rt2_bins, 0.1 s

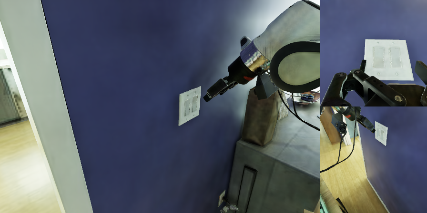R 520 -140 425, 62 -12 -77, 20 98 1, 88. Camera 328 463 669, 51 -75 -42, -83 -56 -1

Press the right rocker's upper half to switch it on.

0 128 128 128 128 128 128 1
